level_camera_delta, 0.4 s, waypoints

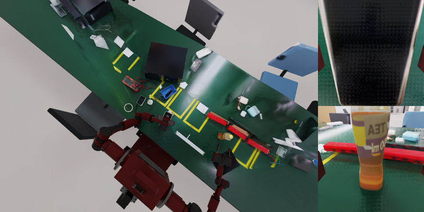R 585 1339 -120, 31 13 94, 95 1 -31, 92. L 65 1415 126, 2 100 5, 91 0 -41, 92. Camera 1472, 0 98 19, 100 0 0

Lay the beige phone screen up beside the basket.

R500500500500500500499 L500510500500500500499
